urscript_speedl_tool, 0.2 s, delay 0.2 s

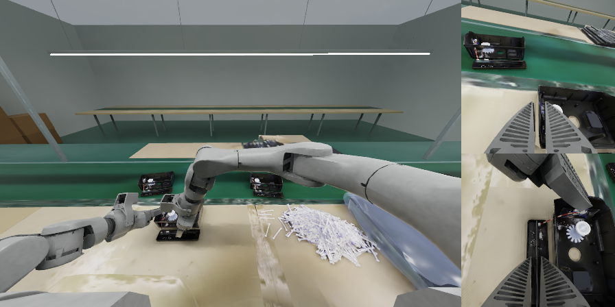R -222 560 349, -38 92 6, -2 -7 100, 13. L -341 529 435, 13 64 76, 98 -18 -2, 19. Base. Camera 595, 0 46 89, 100 0 0

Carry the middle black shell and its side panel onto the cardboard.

speedl(in_tool([0.026, -0.017, -0.087, 0.04, 0.05, 0.00]), a=5) # right
rq_move(227) # right
speedl(in_tool([0.068, 0.002, -0.025, 0.02, -0.01, 0.00]), a=5) # left
rq_move(212) # left
set_base([0.000, 0.000, 0.00])
